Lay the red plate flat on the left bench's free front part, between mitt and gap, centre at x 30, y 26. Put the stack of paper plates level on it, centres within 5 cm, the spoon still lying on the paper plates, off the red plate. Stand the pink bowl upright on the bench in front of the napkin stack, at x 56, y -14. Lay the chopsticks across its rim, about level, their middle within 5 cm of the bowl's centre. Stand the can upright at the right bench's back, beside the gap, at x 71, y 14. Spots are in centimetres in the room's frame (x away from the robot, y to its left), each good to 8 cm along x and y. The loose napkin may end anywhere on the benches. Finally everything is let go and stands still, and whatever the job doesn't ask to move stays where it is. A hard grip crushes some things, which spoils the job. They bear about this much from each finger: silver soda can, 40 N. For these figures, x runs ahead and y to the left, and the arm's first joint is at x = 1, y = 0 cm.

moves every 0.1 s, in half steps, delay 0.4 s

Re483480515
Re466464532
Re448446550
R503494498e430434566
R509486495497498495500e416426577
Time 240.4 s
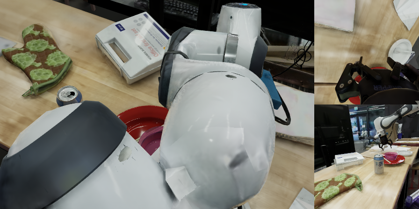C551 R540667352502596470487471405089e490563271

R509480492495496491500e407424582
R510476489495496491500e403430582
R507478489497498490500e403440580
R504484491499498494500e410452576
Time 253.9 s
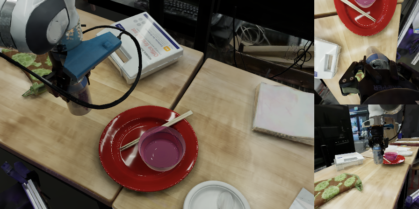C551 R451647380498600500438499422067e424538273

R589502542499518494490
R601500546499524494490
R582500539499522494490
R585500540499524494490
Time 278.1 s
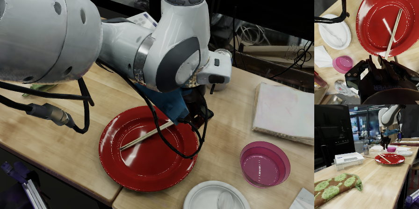C551 R518657361511599495444511582029e440538285

R456504524514510501500
R462504523513508502500
R469502521513508502500
R473502521510508501500
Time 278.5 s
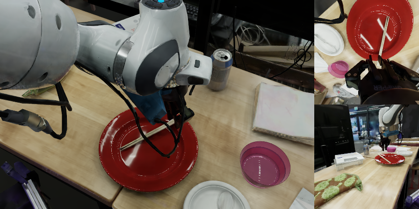C551 R508658364511599499448507585029e436538282

R476502522510508501500
R476502522510508501500
R476502522510506501500
R481502519510506501500
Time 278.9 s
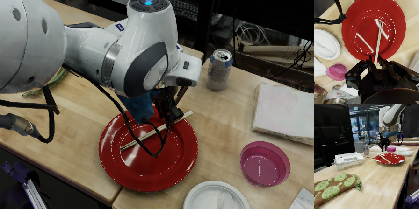C551 R504658365510599501450505586029e434537280

R487500517510506501500
R493500516510504501500
R495500515508504502500
R495500515507504500500
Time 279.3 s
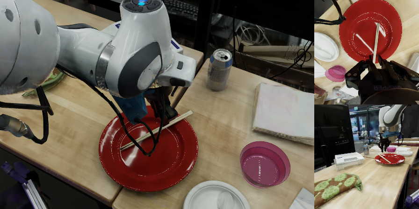C551 R502659366510599502451504587029e434537280

R495500515507504500500
R497500514505504501500
R498502508
R500500504
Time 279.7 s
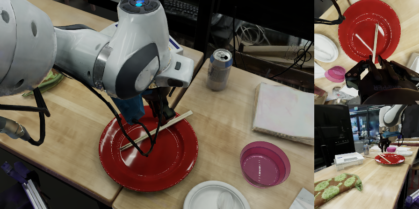C551 R501659366510599503451502587029e433537279

hold
hold
hold
R500510500
